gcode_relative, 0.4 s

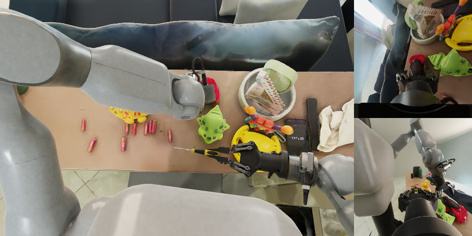R 224 -95 210, 7 97 -23, 100 -7 0, 15. L 446 -40 84, 45 -14 -88, -87 -30 -39, 89. Camera 115 -18 892, 28 3 -96, 13 -99 0

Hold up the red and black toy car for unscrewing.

T1 G91 G1 X0.0 Y0.0 Z0.0 A0.0 B0.0 C0.0 S0.0
T2 G91 G1 X0.6 Y-1.8 Z-7.6 A0.0 B0.1 C0.5 S89.2
